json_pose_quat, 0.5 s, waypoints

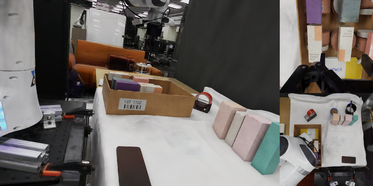R 466 337 265, 0 0 -100, -1 100 0, 66. Camera 183 -450 347, 31 90 -31, 95 -27 19
{"arm": {"position": [0.466, 0.337, 0.265], "rotation": [0.002, 0.007, -1.000, -0.001], "gripper": 0.066}}

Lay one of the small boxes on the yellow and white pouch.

{"arm": {"position": [0.491, 0.372, 0.195], "rotation": [0.001, 0.005, -1.000, 0.001]}}
